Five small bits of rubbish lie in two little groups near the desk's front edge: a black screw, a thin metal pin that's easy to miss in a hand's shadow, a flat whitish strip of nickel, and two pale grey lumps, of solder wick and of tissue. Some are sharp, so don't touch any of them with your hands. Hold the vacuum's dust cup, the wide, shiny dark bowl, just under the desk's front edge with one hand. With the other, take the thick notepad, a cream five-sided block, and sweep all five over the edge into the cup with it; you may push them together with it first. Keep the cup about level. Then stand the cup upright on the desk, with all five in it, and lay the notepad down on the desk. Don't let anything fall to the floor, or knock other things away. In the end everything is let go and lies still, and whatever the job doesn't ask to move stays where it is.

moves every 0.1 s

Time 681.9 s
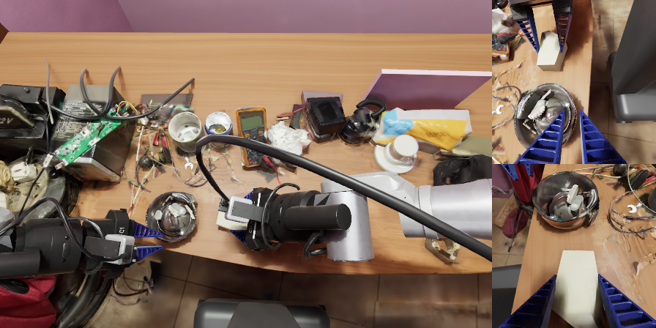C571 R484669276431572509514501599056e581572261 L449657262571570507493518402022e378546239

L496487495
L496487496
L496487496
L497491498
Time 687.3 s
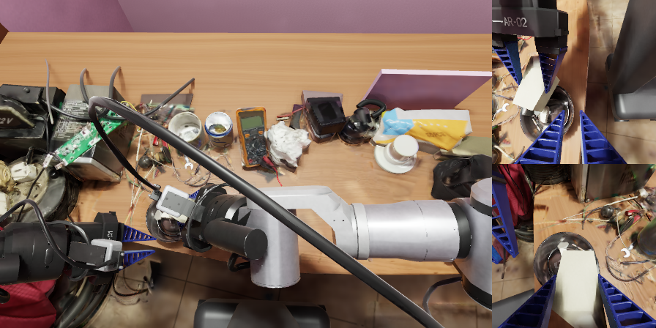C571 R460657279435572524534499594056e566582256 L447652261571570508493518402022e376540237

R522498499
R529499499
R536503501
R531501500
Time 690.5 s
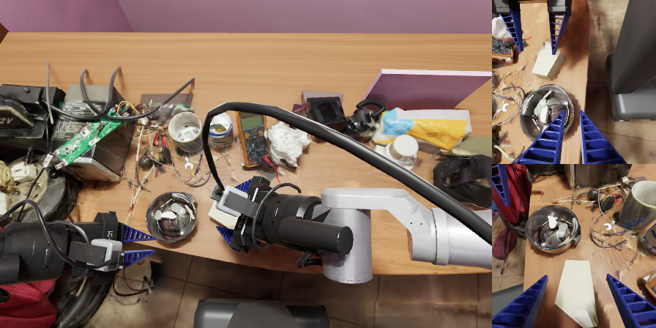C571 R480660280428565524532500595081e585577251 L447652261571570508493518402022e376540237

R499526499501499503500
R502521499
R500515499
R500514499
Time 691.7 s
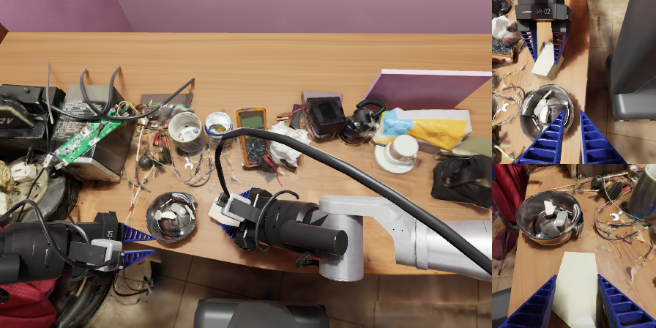C571 R480669280427564523531501595056e581581249 L447652261571570508493518402022e376540237

R500500500500500500492
R500500500500500500492
R500487500500498497492
R500474499499496494490
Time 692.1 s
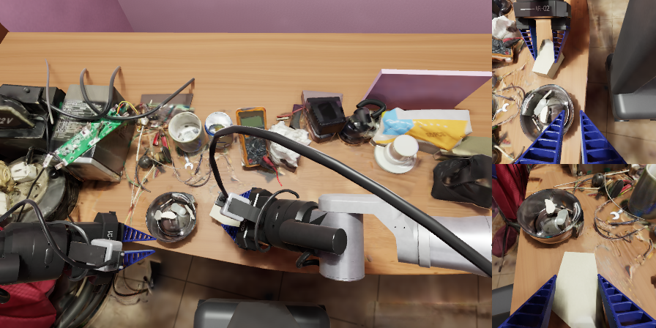C571 R480666280429567522530500596056e582579251 L447652261571570508493518402022e376540237

R496468499499494495490
R494472498499494495490
R487482495499494494490
R479487492499494493490
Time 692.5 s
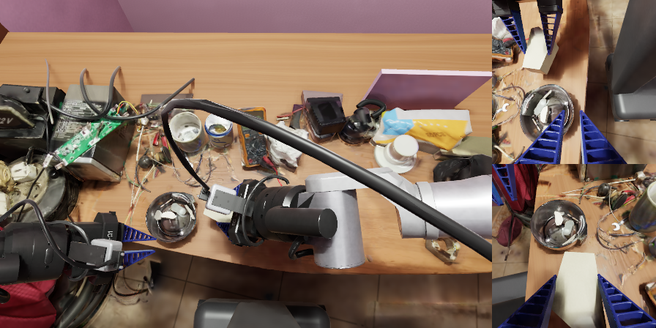C571 R477658279434574515522500597056e579571263 L447652261571570508493518402022e376540237

R471491489498493492490
R467492489498492492490e456486529
R471498495500495495490
R479505501501498498490
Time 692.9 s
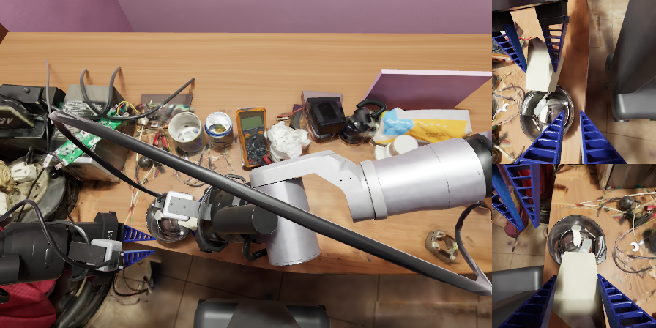C571 R465655275440579508514500599056e564568271 L447652261571570508493518402022e376540237

R484509502
R484507501
R485503501
R487501501
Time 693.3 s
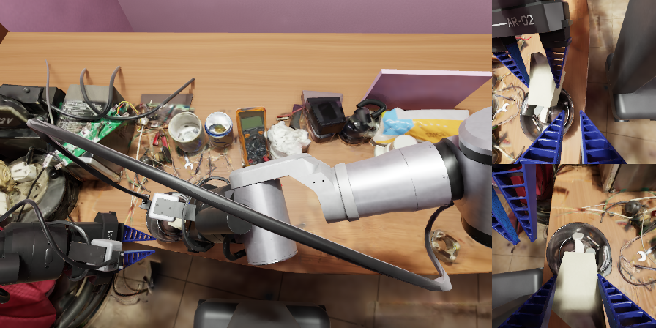C571 R459658275440580508514500599056e558570271 L447652261571570508493518402022e376540237

R493500501
R494499501
R493499501
R491499501
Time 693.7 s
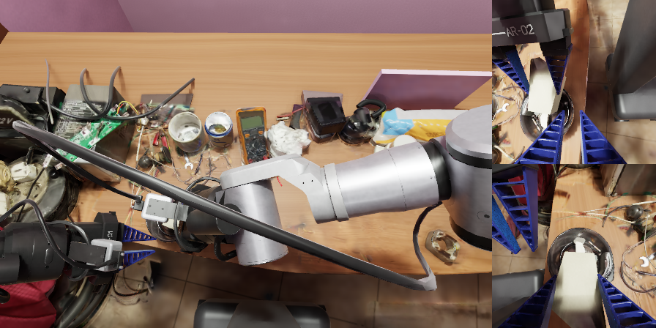C571 R456658275440580508514500599056e555570271 L447652261571570508493518402022e376540237

R492499502
R492499502
R492499501
R494499501
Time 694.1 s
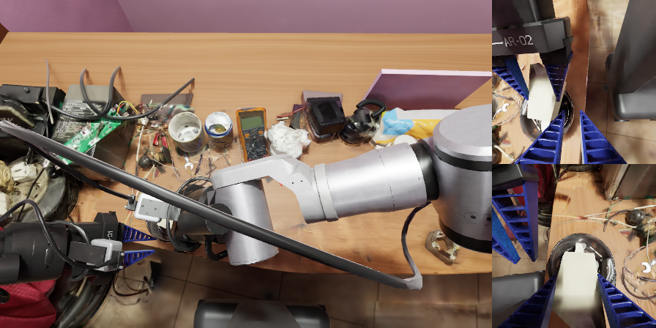C571 R453658275440580508514500599056e552570271 L447652261571570508493518402022e376540237

R497499501
R499499501
R499499501
R499499501
R499499501
hold
R507493501
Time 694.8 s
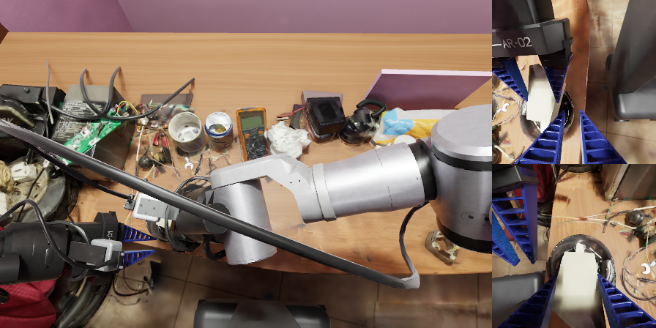C571 R453658275440580508514500599056e553570271 L447652261571570508493518402022e376540237

R514488501
R525492502501501503490
R530497502501501506490
R536502500500502506490
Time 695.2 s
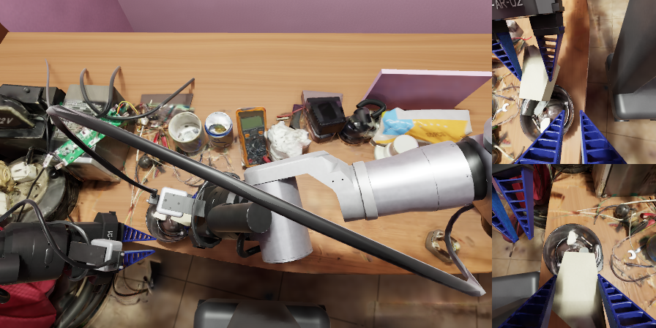C571 R464655277436576511516499599056e565569270 L447652261571570508493518402022e376540237

R536502499500502506490
R531503498500502505490
R527503499500501505490
R526503499500501506490
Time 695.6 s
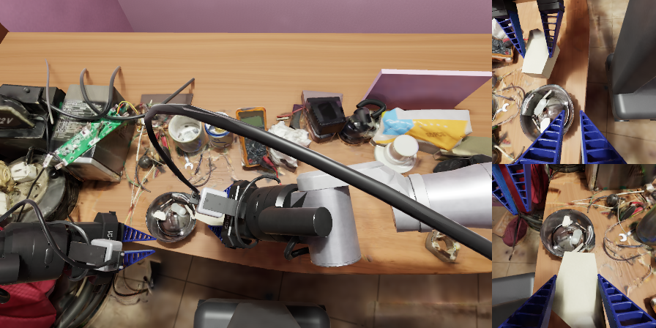C571 R476656278430571513518500598056e579570264 L447652261571570508493518402022e376540237

R520513500501502505490
R511522499500502505490
R505526499500502505490
R504528500501502504490
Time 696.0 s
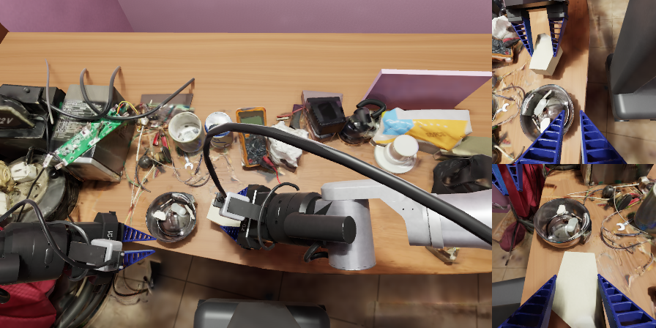C571 R480664278425565515520500598056e583574257 L447652261571570508493518402022e376540237

R501522498
R501516499
R501508500500500500527
R501504499499500499527
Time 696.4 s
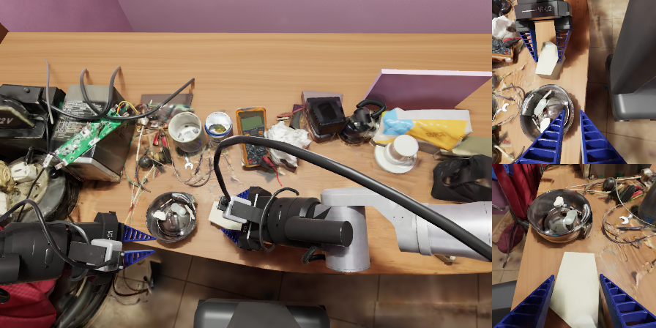C571 R480669278425564516521500598071e581578254 L447652261571570508493518402022e376540237

R501501498499500499519
hold
R501501498
R501501499
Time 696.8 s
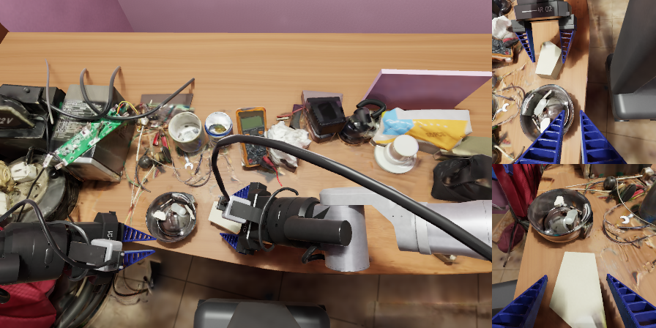C571 R480669278425564516521500598082e581577255 L447652261571570508493518402022e376540237

hold
R503486499
R504472499
R503461500
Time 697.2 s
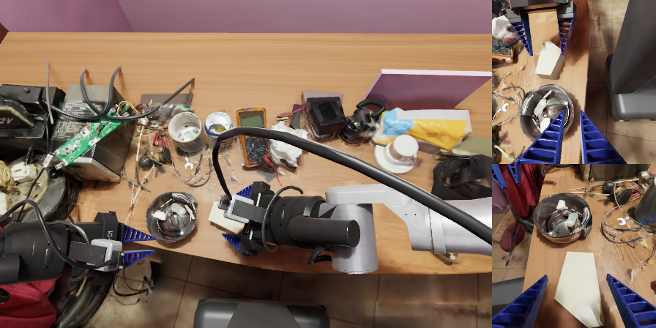C571 R482662277426565516521501598082e584574256 L447652261571570508493518402022e376540237

R502458501
R501474501
R498490500
hold
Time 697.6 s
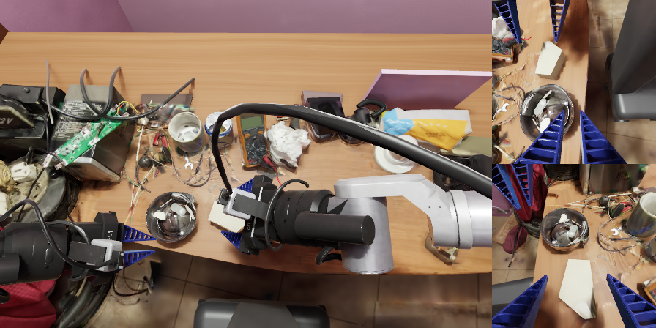C571 R482654277425565515521500598082e588569258 L447652261571570508493518402022e376540237

hold
hold
hold
hold
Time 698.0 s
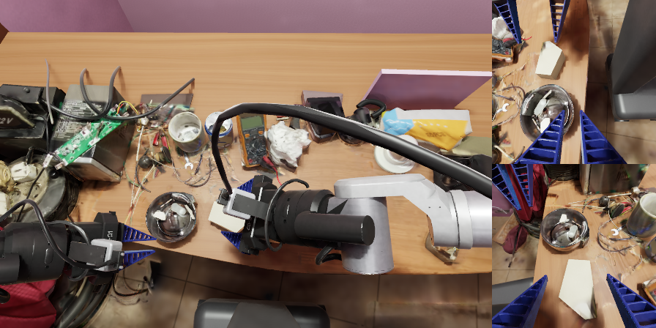C571 R482654277425565515521500598082e588569258 L447652261571570508493518402022e376540237

hold
hold
hold
hold
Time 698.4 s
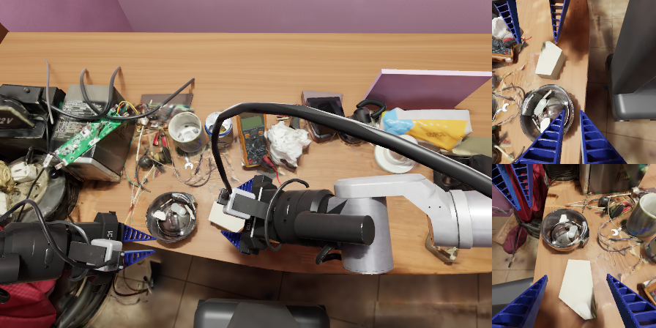C571 R482654277425565516521500598082e588569258 L447652261571570508493518402022e376540237

hold
hold
hold
hold
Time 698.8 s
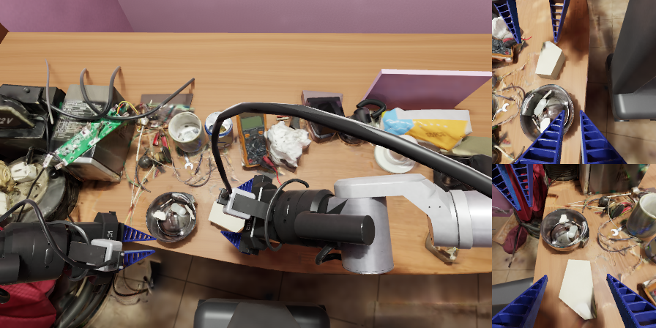C571 R482654277425565516521501598082e588569258 L447652261571570508493518402022e376540237

done
